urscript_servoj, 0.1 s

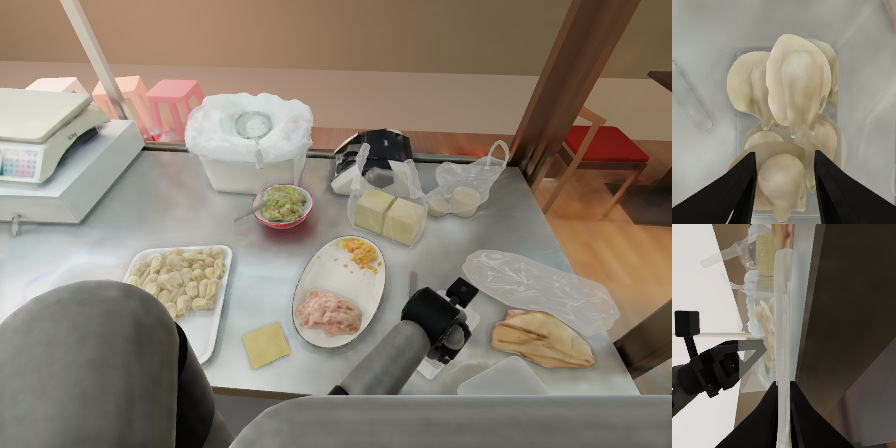R joints 48 3 49 -99 43 61 -80, 230 -283 8, 91 41 0, 0 0 -100, 7. L joints 13 0 -51 -105 -15 75 -2, 374 -136 49, 30 -30 -90, -72 -69 -1, 35. Torso joints 708. Base. Camera 65 61 681, 71 0 -71, 0 -100 0
servoj([0.8411, 0.0559, 0.8547, -1.7201, 0.7495, 1.0701, -1.3990]) # right
rq_move(235) # right
servoj([0.2297, -0.0081, -0.8819, -1.8395, -0.2563, 1.3117, -0.0303]) # left
rq_move(155) # left
set_torso([0.708])
set_base([0.000, 0.000, 0.0000])

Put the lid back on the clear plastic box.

servoj([0.8411, 0.0570, 0.8547, -1.7201, 0.7495, 1.0701, -1.3990]) # right
rq_move(246) # right
rq_move(152) # left
set_base([0.000, 0.000, -0.0001])
